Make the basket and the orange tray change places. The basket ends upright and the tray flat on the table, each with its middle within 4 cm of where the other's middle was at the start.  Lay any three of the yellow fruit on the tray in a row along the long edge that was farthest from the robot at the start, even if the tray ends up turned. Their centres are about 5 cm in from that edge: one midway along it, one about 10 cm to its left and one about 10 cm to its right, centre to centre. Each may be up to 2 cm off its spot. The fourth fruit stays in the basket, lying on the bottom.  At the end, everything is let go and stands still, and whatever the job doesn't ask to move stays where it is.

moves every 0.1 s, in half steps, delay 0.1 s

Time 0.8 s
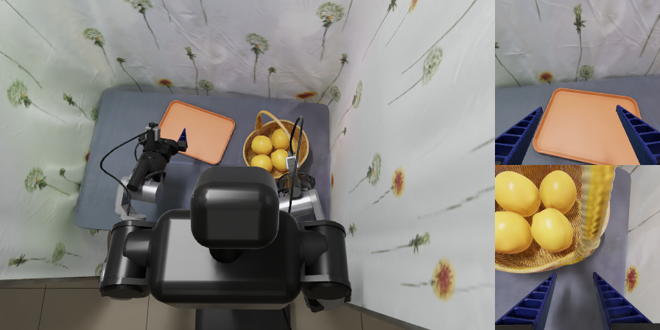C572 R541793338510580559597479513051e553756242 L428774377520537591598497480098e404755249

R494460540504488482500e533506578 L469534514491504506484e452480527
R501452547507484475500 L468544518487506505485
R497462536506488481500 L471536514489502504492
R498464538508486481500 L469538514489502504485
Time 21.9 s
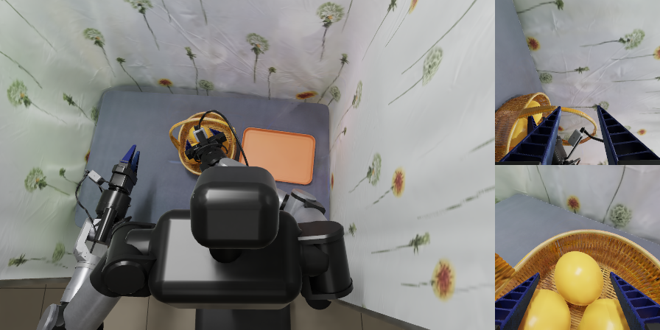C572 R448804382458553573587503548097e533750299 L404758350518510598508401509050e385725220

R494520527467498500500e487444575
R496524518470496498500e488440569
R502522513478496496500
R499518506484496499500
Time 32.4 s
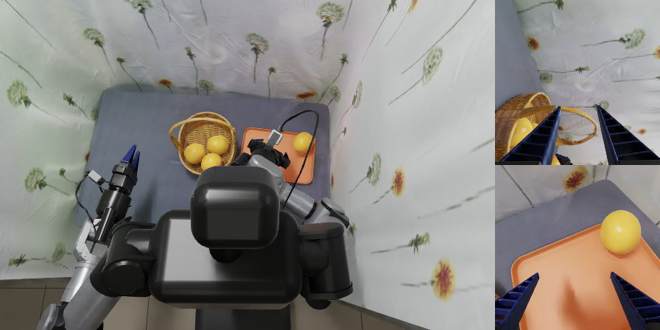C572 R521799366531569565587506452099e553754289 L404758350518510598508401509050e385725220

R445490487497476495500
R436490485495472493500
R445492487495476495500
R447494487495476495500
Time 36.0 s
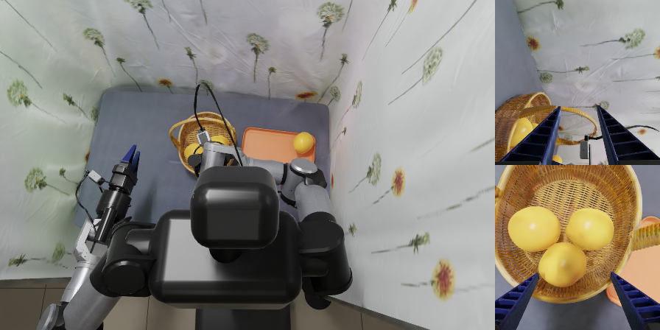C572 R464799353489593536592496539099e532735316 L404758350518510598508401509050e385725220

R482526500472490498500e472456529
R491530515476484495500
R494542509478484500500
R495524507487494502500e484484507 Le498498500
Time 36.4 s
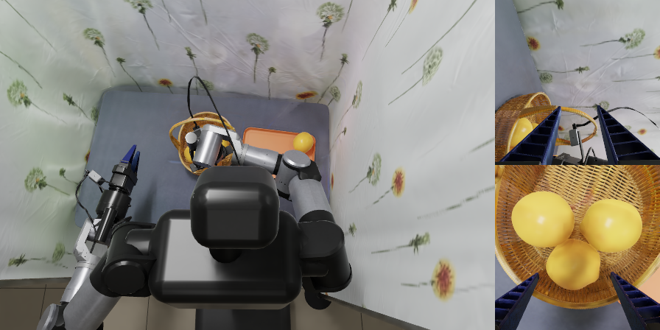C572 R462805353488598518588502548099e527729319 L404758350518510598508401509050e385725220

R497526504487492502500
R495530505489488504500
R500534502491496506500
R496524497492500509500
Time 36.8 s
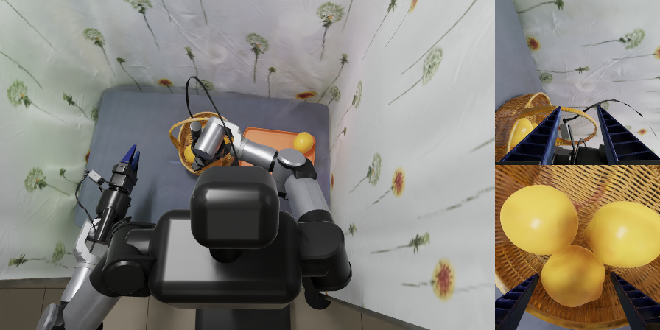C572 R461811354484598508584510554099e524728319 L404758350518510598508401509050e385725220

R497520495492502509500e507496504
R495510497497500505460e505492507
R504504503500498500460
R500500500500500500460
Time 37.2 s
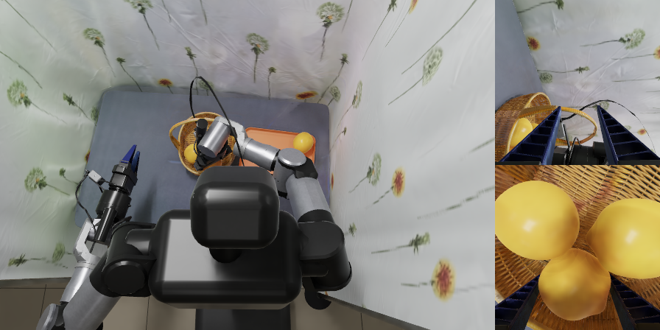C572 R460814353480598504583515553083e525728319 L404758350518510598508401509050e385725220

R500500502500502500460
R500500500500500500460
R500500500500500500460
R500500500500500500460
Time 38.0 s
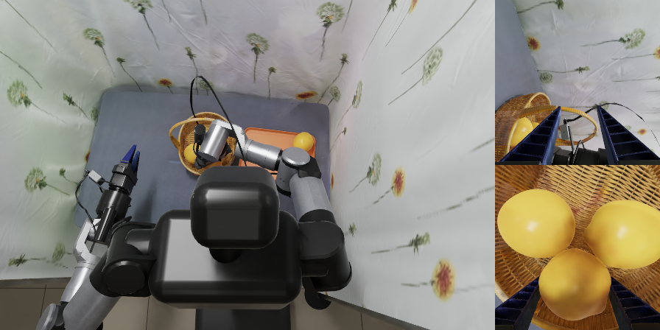C572 R461810355482597515586508550079e529727320 L404758350518510598508401509050e385725220

R511440496535506497490
R517438495535506497490e527474518
R543434500530504494490e537466520
R564434505526500491490
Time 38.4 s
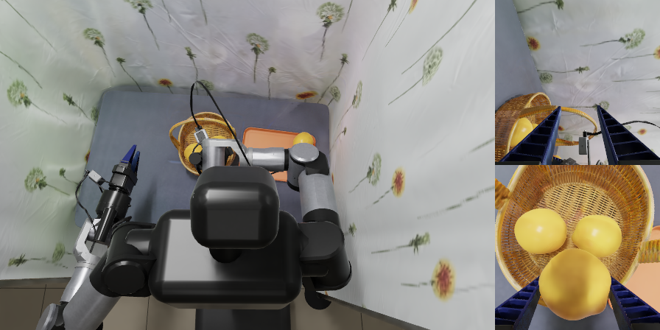C572 R465797355486591540589494544079e536725323 L404758350518510598508401509050e385725220

R542462504515502495490
R507490495
hold
hold
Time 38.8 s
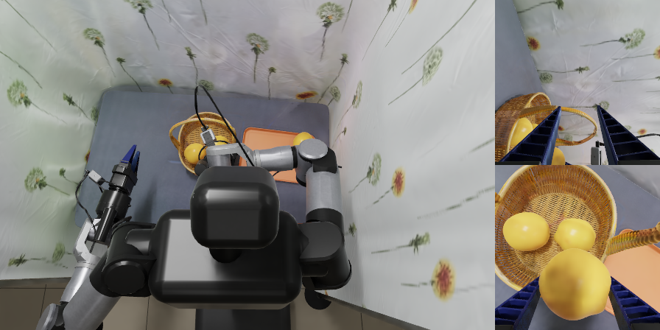C572 R472791356490587548590487543079e542721324 L404758350518510598508401509050e385725220

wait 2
R528494504494498501490
R558490508488496500490
R551490510492500500490
R545494511487500502490
R556498515482498500490
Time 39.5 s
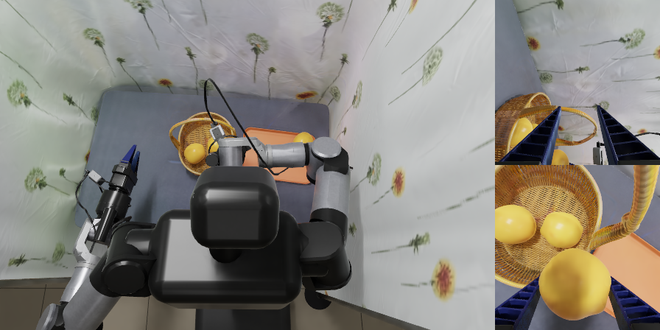C572 R480789357489590542588489546079e550719325 L404758350518510598508401509050e385725220

R568498528484502499490
R562506525484500499490
R564512529482498498490
R563514531482500498490
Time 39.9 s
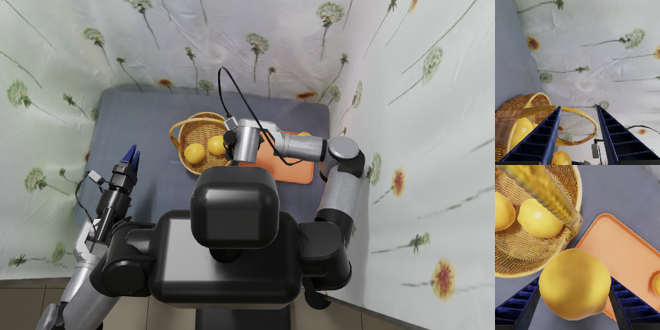C572 R493790361490595530587494549079e559716324 L404758350518510598508401509050e385725220

R560518535484502501490e522506490
R558526534484500501490e514510491
R559528532484502501490
R556530534487502504490
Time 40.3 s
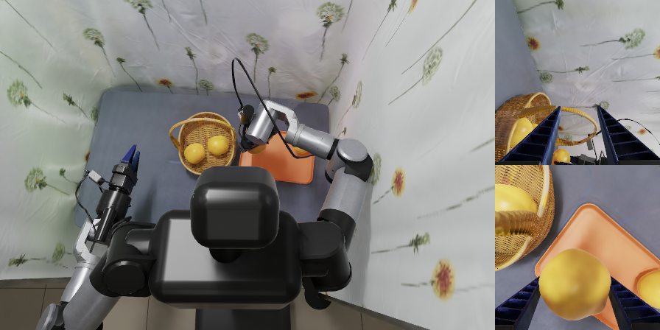C572 R505794367490598517586500551079e563716323 L404758350518510598508401509050e385725220

R556534534487500504490
R557536530487500504490
R550538526491502506490
R546540524495502507490
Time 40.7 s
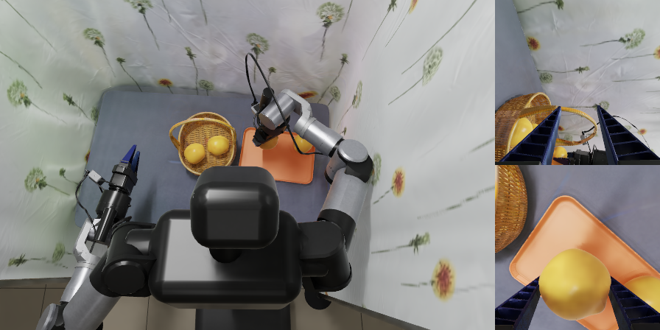C572 R516801374487599508585506553079e563717322 L404758350518510598508401509050e385725220

R541538518495502507490
R528526514495502505490
R519526508497502505490
R513526507
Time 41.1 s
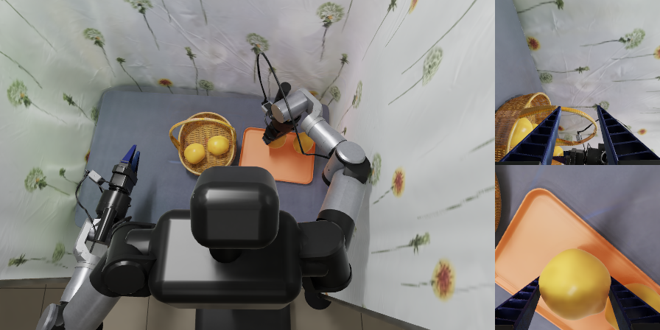C572 R524808377484599505584511553079e562719322 L404758350518510598508401509050e385725220

R514524503
R507518504499500504490
R505516503
R506514501
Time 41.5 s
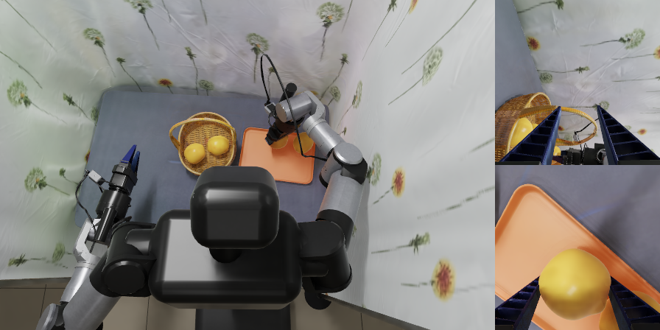C572 R526812378482598504583513554079e560721321 L404758350518510598508401509050e385725220

R504512501
R504510501
R504510501499502504490
R502510502
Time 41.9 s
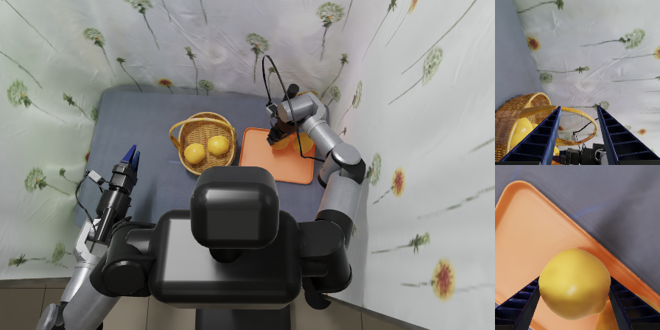C572 R528815378481598504583514554079e559721321 L404758350518510598508401509050e385725220

R502508502500502502521
R502504500502500502521
R500502500502500500516
hold
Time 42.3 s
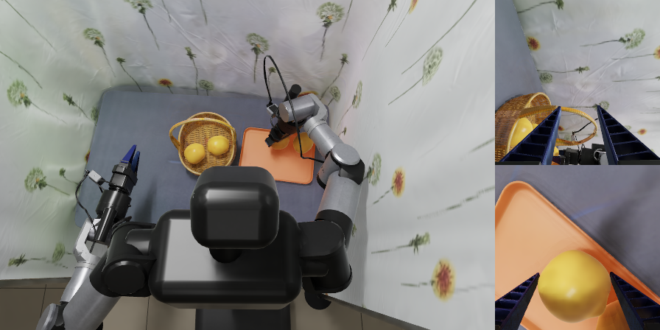C572 R527816379480598505583515553098e559722321 L404758350518510598508401509050e385725220

hold
hold
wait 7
R502468500501498496500
R504436503500496492500
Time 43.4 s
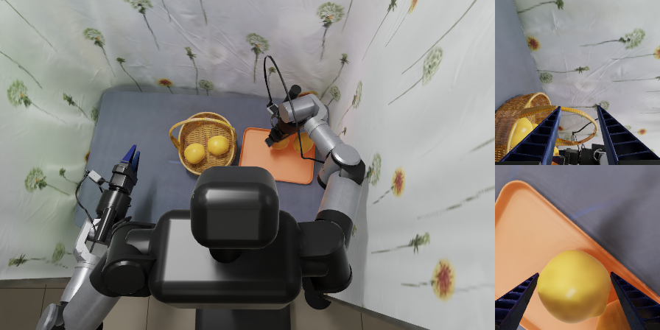C572 R528815378481598505584514553099e560721321 L404758350518510598508401509050e385725220

R482408498507490483500
R464398489513486474500
R435406471519480475500
R424420462523480478500
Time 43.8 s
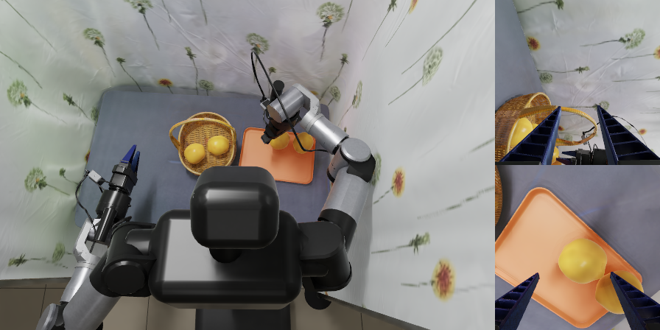C572 R524797376494599510582499557099e564714323 L404758350518510598508401509050e385725220

R427446457520480484500
R434462464517484487500e471500511
R440470465515486489500e465502511
R453478478511490494500
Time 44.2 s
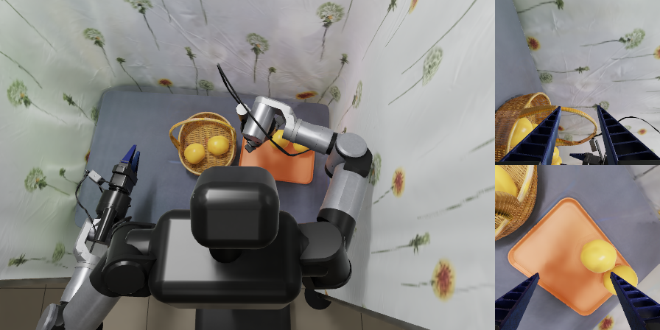C572 R511787369505597523574481564099e561711325 L404758350518510598508401509050e385725220

R455484481511490494500
R446484475516488493500
R431482468518486493500
R456488477511490494500e461480513
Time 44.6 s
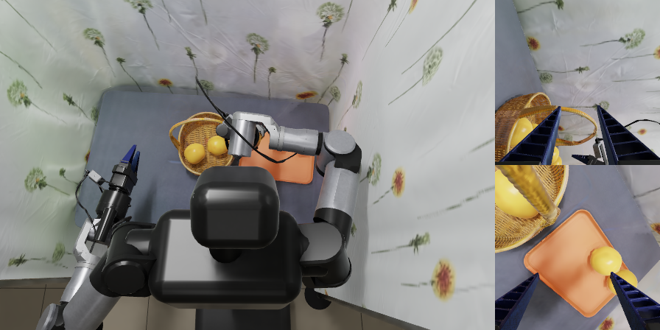C572 R500783364507594534569471566099e554711327 L404758350518510598508401509050e385725220

R453494482511488496500e457478512
R442496486515486495500
R427500477518484493500
R452498486511490494500
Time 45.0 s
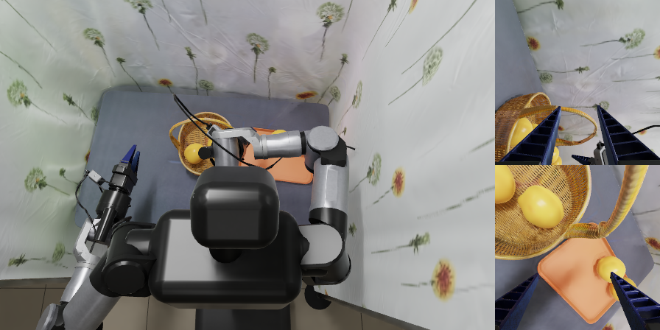C572 R489782360507590543562462568099e544709329 L404758350518510598508401509050e385725220

R454512497509488498500e454486503
R445522507513486498500e449490500
R440526506513484498500
R458518504508490500500
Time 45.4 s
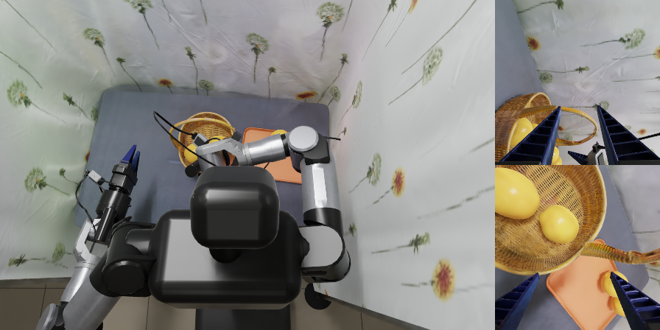C572 R477786359504586551555455571099e533708329 L404758350518510598508401509050e385725220

R473522511502492500500
R478526516500492502500
R484526517500494502500
R485522511
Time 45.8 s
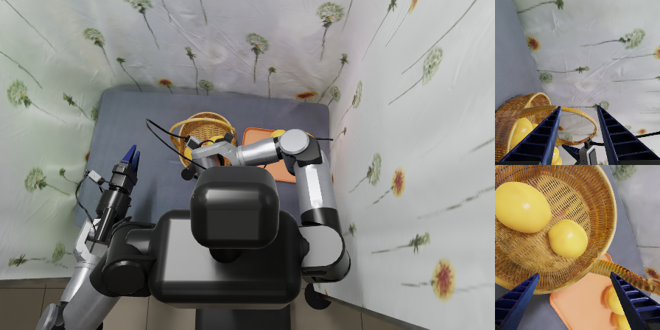C572 R472790361500585553551455573099e529711328 L404758350518510598508401509050e385725220

R488518510500496500500
R491514506
R493510507500496502500
R491510504
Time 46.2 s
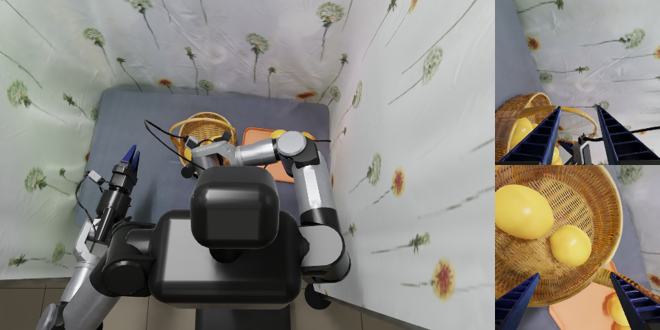C572 R469794363498585552549455575099e528712327 L404758350518510598508401509050e385725220

R496508507
R495508507502498500500
R491508504
R494506501
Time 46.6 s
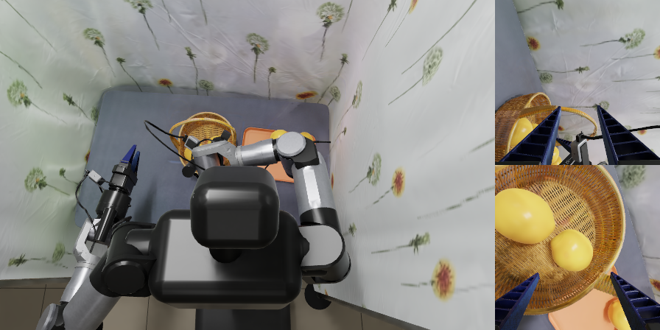C572 R468796364496585553549455575099e528713327 L404758350518510598508401509050e385725220

R496502501
hold
hold
hold
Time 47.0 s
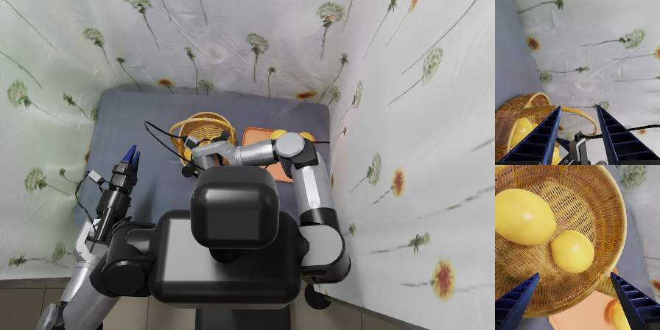C572 R468796364496585553548455575099e528713327 L404758350518510598508401509050e385725220

R496512499494490501500
R494522499488484500500
R502526513490488500500
R502528523492488500500
R505538534493494503500
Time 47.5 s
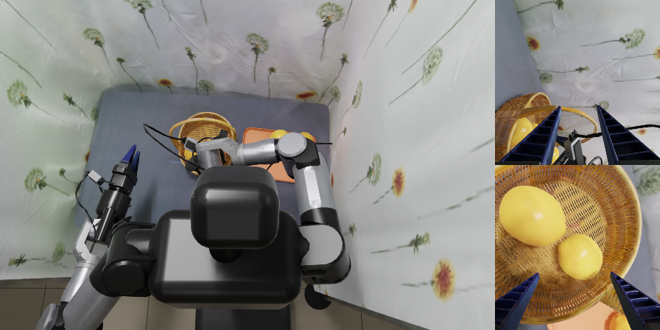C572 R466801365491588546540461583099e529714327 L404758350518510598508401509050e385725220

R504548540496500507500
R502546531496504509500
R498538520496504507500
R495528513499502506500
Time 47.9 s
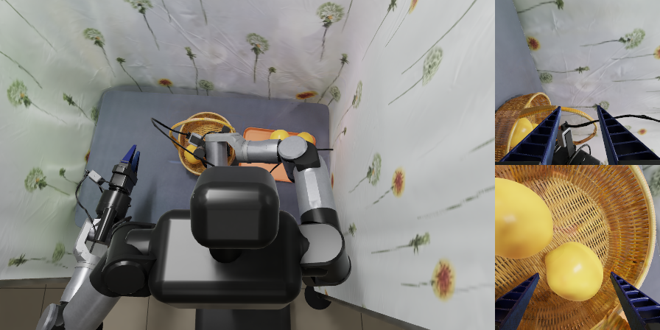C572 R467810372486589543541465585099e530718325 L404758350518510598508401509050e385725220

R494524511499502506500
R498514508497502504460
R502504502498502500460
R498498500500500500460
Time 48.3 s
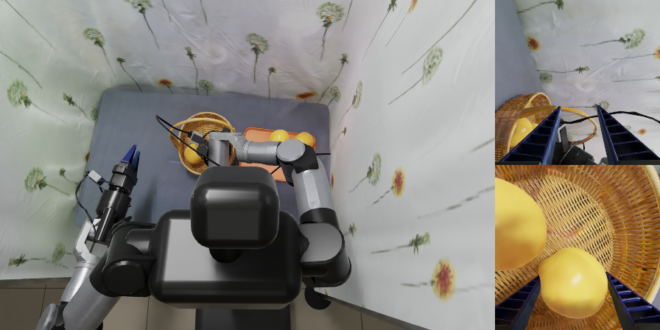C572 R466814374484589542543468585080e529721324 L404758350518510598508401509050e385725220

R496498499500500500460
R498498500500500500460
R498498500500500500460
R498498500500500500460
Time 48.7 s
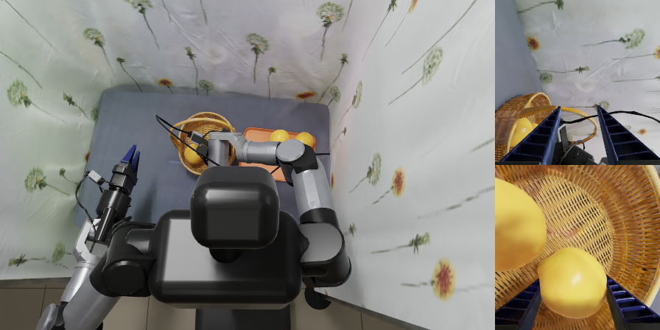C572 R466814374484589542543468585074e529720324 L404758350518510598508401509050e385725220

R496480487502504502490
R495462475502508502490
R499442465502510502490
R504428458504512503490
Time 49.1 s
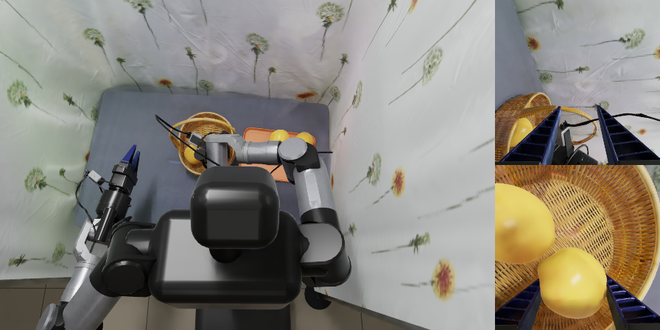C572 R466809370485589543547468582074e531719325 L404758350518510598508401509050e385725220

R515422456503514505490
R526422454501516506490e545486509
R547432467498518508490e562492504
R559444471496518511490
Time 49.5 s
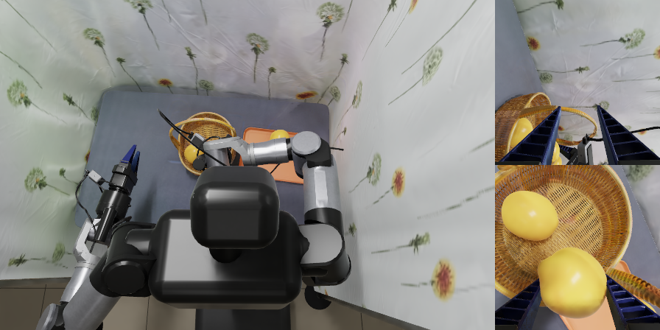C572 R471793361488588546558469575074e538714327 L404758350518510598508401509050e385725220

R540470486497510505490
R507492495
hold
hold
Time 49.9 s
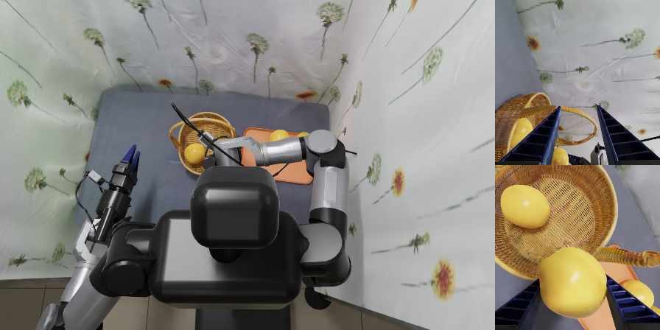C572 R477788358488589545563472572074e547713328 L404758350518510598508401509050e385725220

hold
R528492502497508504490
R558486506496514507490
R547488507497510505490
R543500511497508505490
R555506523497510505490
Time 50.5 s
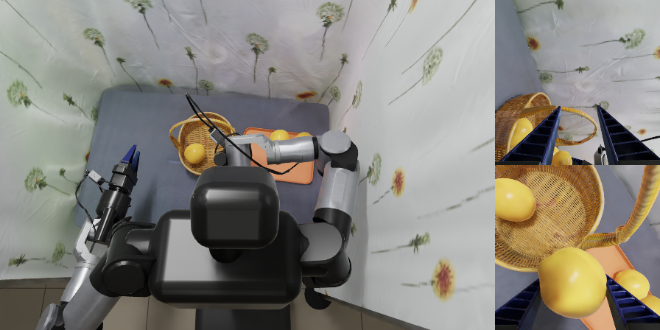C572 R486786359487589544569477568074e555712326 L404758350518510598508401509050e385725220

R564510527495512503490
R551516533498510502490
R551526541498508500490e527514485
R549528542498508500490e521516486
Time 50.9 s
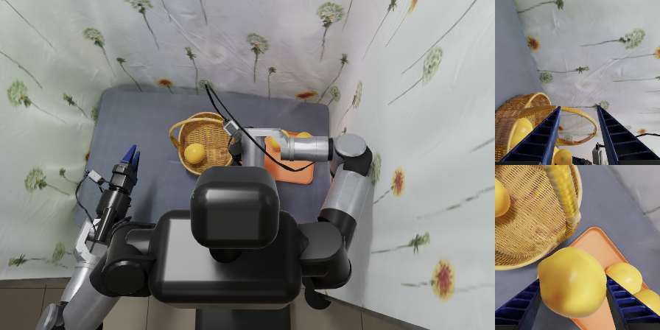C572 R496789365488590542574480564074e563711324 L404758350518510598508401509050e385725220

R540534545498510498490
R531542549501506494490
R526544544502504492490
R520550541502504490490 L517498507500502500500
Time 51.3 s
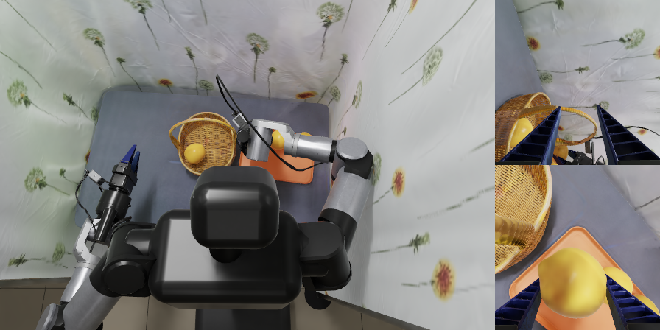C572 R504798375493590542576477561074e563715323 L404758350518510598508401509050e385726221

R511554545502504490490 L534496513
R509554538502504490490 L540492516502504500500
R508554532502502488490 L551490520500506500500
R501558525502500490490 L562490525500506500500
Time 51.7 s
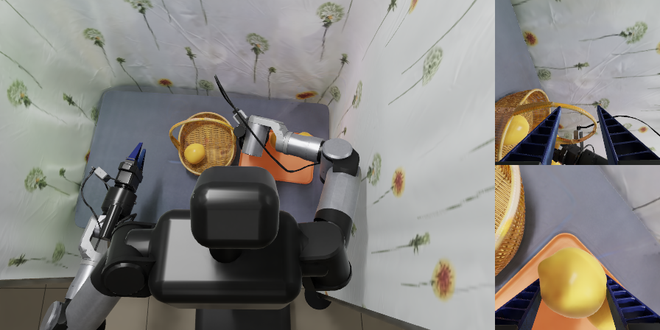C572 R505807383499590544576472559074e556719323 L410758353520511597509401509050e386728222

R500552518504500493490 L562488525502506498500
R506528509501502494527e479522492 L560490524502506498500
R505510503500500498527 L566488528500508500500
R504502501500502500521 L562488525500506500500
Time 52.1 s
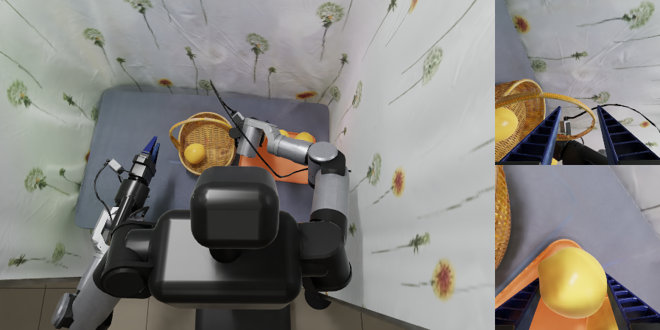C572 R505815386503589545574468559087e549724323 L423756358524511597509401509050e388735227

L562486527502506500500
L564490527502506498500
L558488524502506498500
L536494515
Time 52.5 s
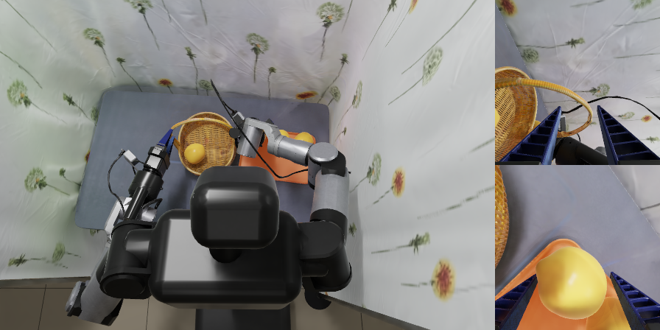C572 R505815386503589545574468559099e549724322 L435755363528511595510401508050e392743233

L528492514500504500500
L530496514
L530494514e519520518
L524494511502502498500
